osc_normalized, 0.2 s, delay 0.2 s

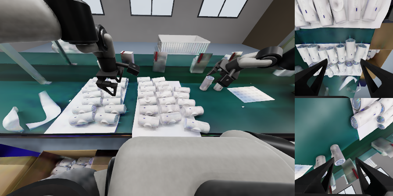R 479 -319 132, 47 18 -86, 45 79 41, 57. L 355 200 153, 3 1 -100, -100 1 -3, 89. Base. Camera 62 61 390, 69 -1 -72, 0 -100 2

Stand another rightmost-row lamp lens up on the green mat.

[-0.005, 0.083, -0.021, 0.118, 0.128, -0.136, -0.28, 0.000, 0.000, 0.000, 0.000, 0.000, 0.000, -0.98, 0.000, 0.000, 0.000]
